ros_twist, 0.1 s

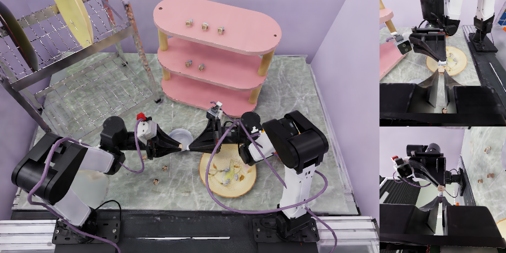R 232 -19 146, -2 100 0, -1 0 -100, 9. L 229 30 152, 0 -100 0, -100 0 1, 13. Camera -174 7 947, 51 -2 -86, -1 -100 1

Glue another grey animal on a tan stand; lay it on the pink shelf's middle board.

right_twist: {linear: {x: 0.006, y: 0.021, z: 0.001}, angular: {x: 0.00, y: 0.00, z: 0.00}}
right_gripper: {position: 0.000}
left_twist: {linear: {x: 0.000, y: 0.000, z: 0.000}, angular: {x: 0.00, y: 0.00, z: 0.00}}
left_gripper: {position: 0.007}
